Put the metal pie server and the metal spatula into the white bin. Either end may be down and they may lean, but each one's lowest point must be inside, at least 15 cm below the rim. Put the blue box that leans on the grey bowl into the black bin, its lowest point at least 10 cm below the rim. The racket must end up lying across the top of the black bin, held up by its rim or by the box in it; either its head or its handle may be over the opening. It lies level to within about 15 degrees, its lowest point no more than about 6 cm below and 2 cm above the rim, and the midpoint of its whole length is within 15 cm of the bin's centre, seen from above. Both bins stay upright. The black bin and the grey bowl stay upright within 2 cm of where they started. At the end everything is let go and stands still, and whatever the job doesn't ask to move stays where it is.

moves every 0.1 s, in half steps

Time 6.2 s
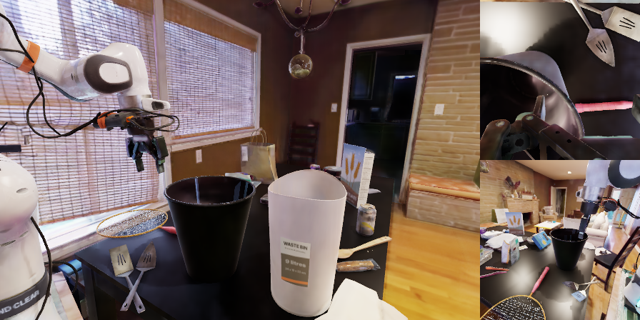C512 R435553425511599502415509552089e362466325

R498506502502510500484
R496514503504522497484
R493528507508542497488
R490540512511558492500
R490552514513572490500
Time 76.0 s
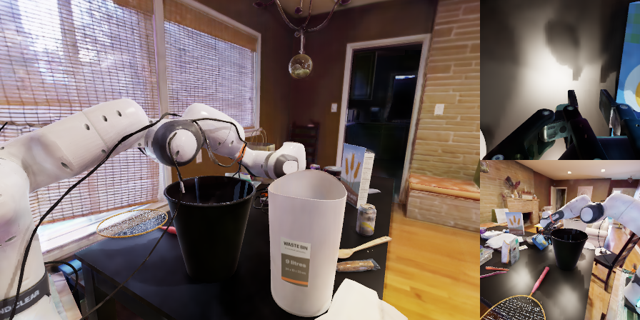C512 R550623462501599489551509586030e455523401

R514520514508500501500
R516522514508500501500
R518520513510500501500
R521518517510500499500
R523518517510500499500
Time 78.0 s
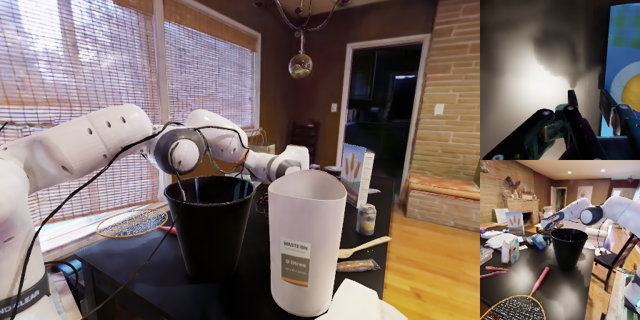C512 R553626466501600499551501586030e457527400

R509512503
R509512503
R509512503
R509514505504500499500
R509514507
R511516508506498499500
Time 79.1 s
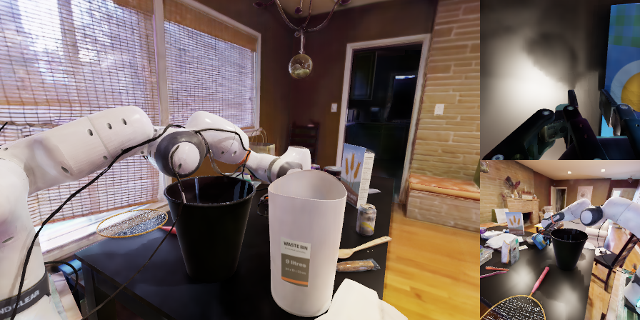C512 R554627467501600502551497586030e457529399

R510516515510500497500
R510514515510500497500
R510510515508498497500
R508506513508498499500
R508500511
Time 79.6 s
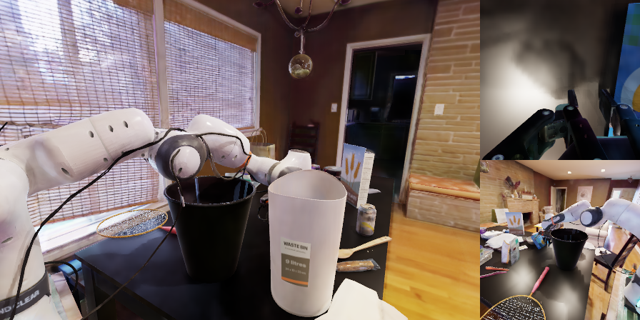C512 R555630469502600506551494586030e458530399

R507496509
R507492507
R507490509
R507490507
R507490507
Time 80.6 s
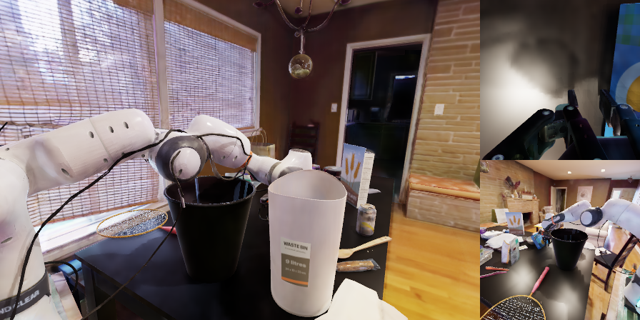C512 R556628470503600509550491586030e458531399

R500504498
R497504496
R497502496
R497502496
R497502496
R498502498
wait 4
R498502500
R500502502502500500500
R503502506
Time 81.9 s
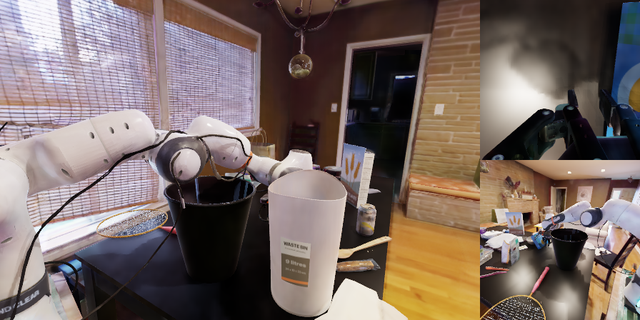C512 R556629470502600509550491586030e458531399

R505504507
R507504509506500499500
R507506509506500499500e502506498
R507506509508500499500
R508506511508500497500
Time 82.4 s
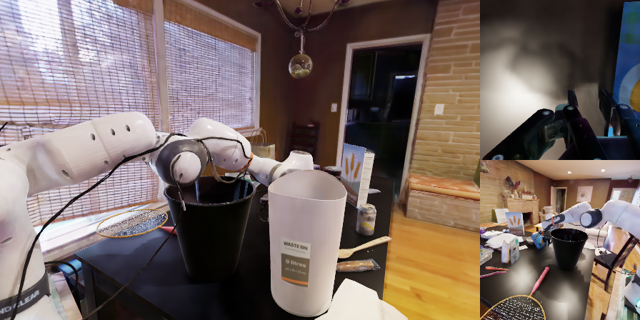C512 R556630470502599510550490586030e458533399

R510506511508500497500
R510506515507500495500
R510504513507500495500
R510504513505500495500
R510502511505500495500
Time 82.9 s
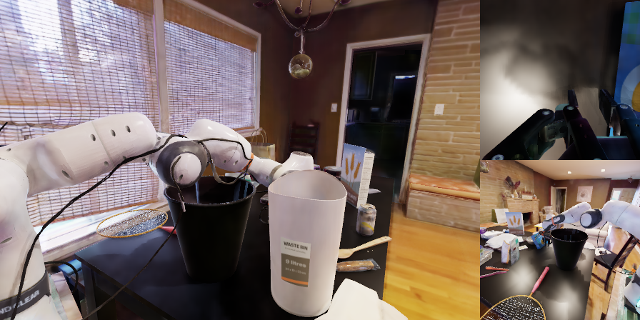C512 R556631471502599511550489586030e458533398

R510500511505500495500
R510498511505500495500
R507498509
R505498503
hold
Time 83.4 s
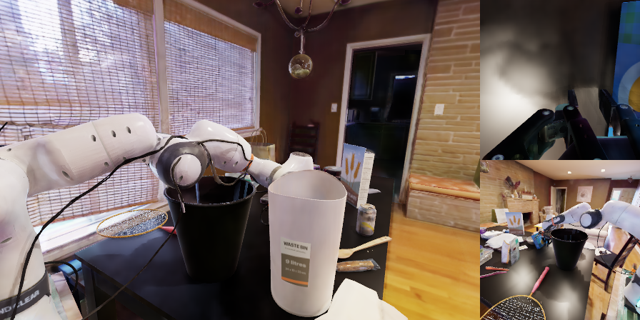C512 R558631472504599514550486586030e458534398

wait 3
R498500498
R496500499
R496500499
R496500499
hold
hold
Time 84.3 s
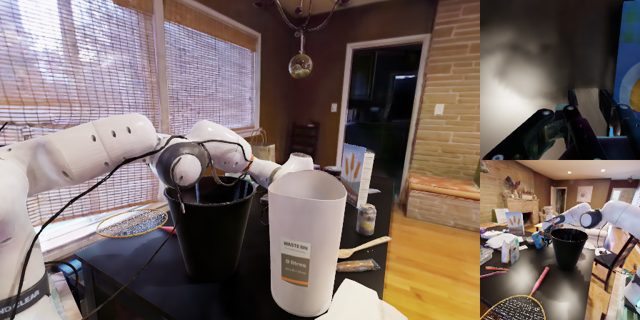C512 R558631472504599514550486585030e458534398

R498496498
R498496498
R498496498
R500496498
R500496498
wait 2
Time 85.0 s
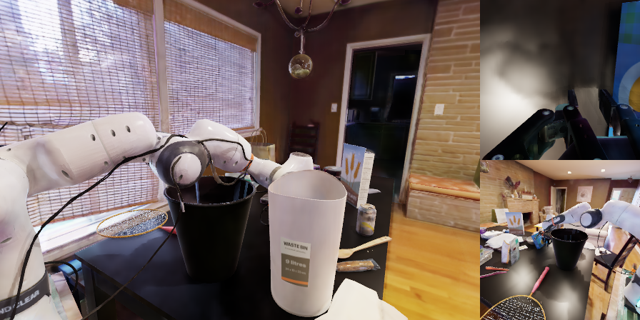C512 R558631472504599514550486586030e458533398

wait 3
R500490498
R497480496
R496464499498502498500
R492452499497502496500
R489434506497504492500
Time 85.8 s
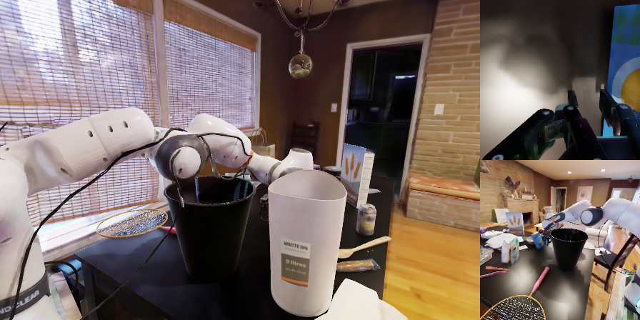C512 R557626472505599514549485586030e458528398

R483424511494506489500
R480416515494506487500
R480412515494508485500
R482406517493508481540
R486402516495510479540
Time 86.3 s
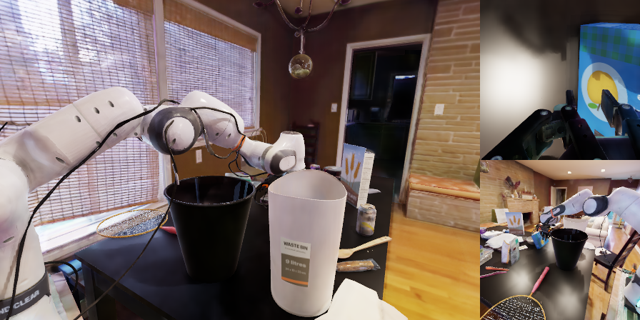C512 R555610478512598515549481585038e454514399

R487400520499510478540
R487398522500508476540
R492406527502508475538
R497414531502508475529
R504440542503508479520
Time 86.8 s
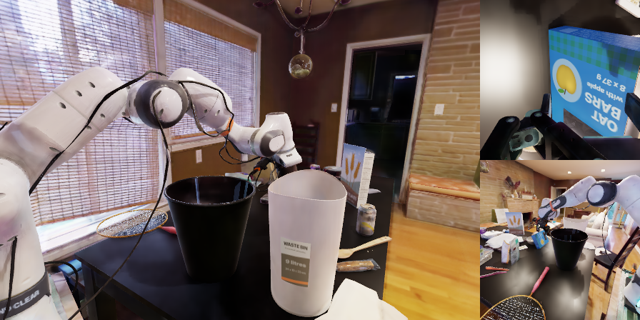C512 R553592485524595518549472583082e447501400

R514464553503508479511
R522492553503508481500
R530508554504506483500
R533522548502506486500
R539528543500506488500
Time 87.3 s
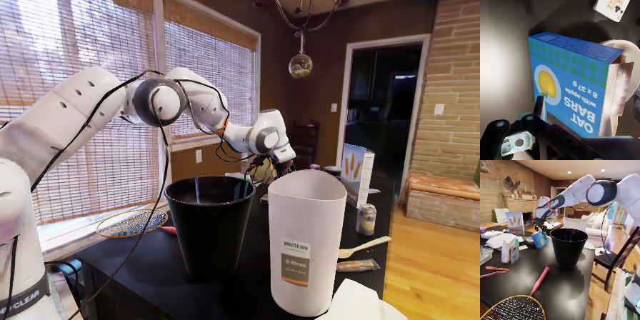C512 R552589492530593520548467581089e445501402

R538532535501506490500
R535532533501504490500
R532522528501504490500
R530512524499504490500
R526506522499504492500
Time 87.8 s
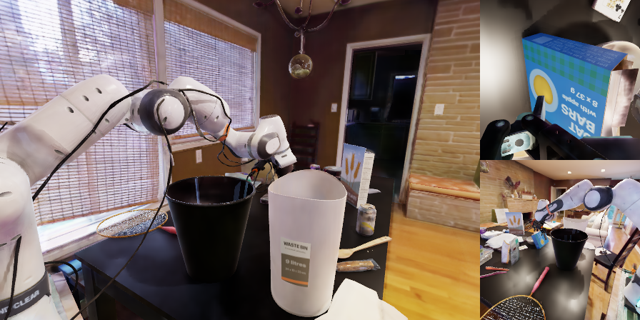C512 R554594494531593521548466581089e446506404

R523502521499504492500
R521502519499504492500
R519504517499504492500
R517502516499504494500
R517494516499502494500
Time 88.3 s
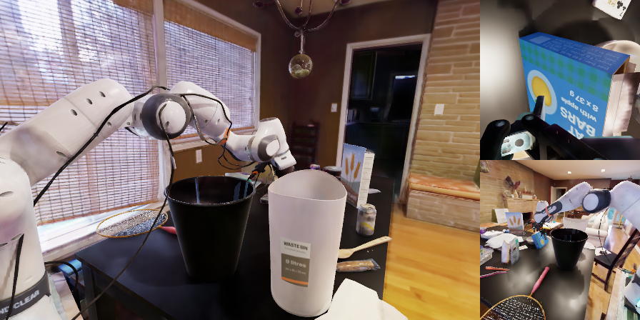C512 R555596495533593519549466580089e447509405

R516482512
R513478508
R506482501
R499490496
R495498495
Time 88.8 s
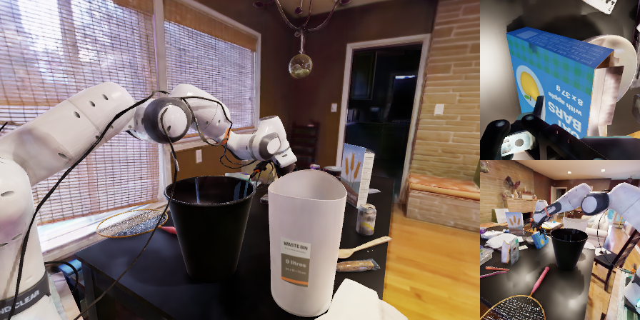C512 R558593497535591520548464580089e447511406

R493502495
R493504495
R495502497
R495502497
R495500497
R495500497
R495500497
R496500499
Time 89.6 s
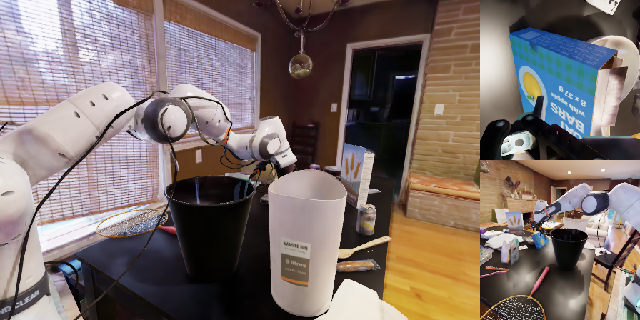C512 R558594496535592519549465580089e447511406

hold
R498496498
R498496498
R498496498
hold
hold
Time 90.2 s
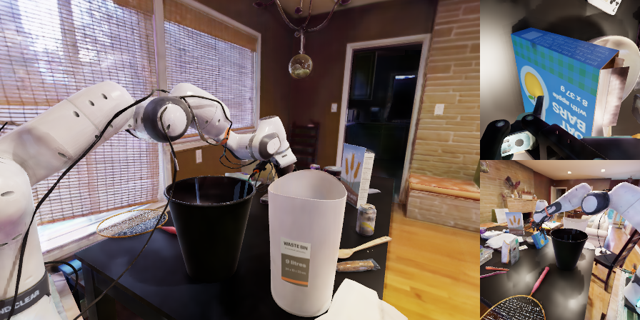C512 R557594496534592519549465580089e447511406

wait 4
R503500504
R505508505
R509516507
R511524508
R516532510
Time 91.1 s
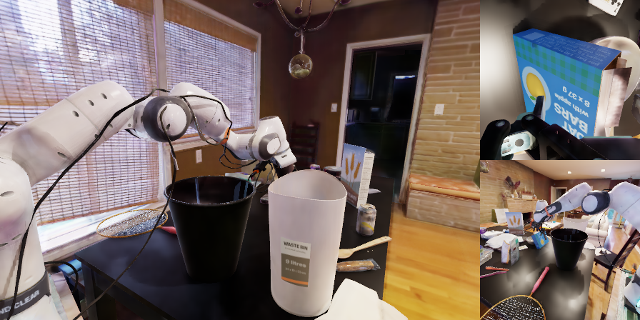C512 R557595495534592519549466580089e447511406

R518536511
R520538515
R525536519
R525534520
R525530520
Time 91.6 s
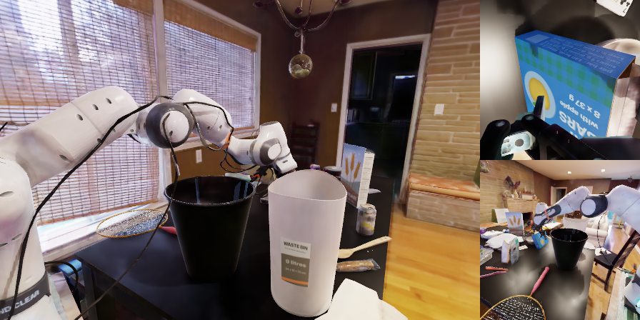C512 R557600495533593518550467580089e448514407

R525528519
R523526519
R521526519
R518524515
R516524514
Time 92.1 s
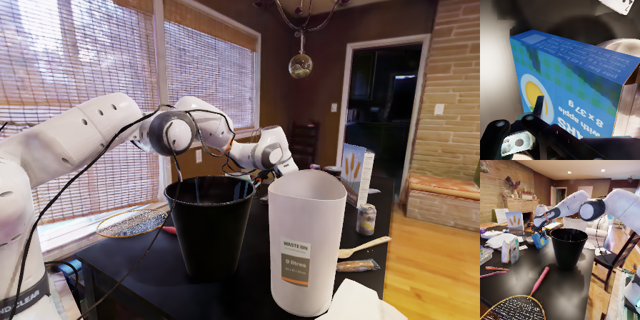C512 R559604496534592518549466580089e449519407

R514520510
R511518508
R509514507
R507510505500498500500
R504506501498498500500
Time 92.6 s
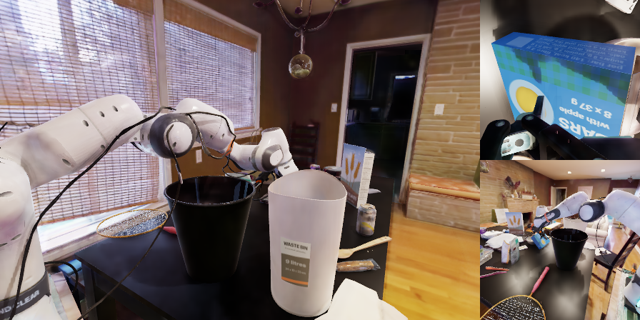C512 R560605496534592518550466580089e450520407

R502504498
R497502496496496503500
R495500493494496503500
R492498489493496505500
R490494485491498505500
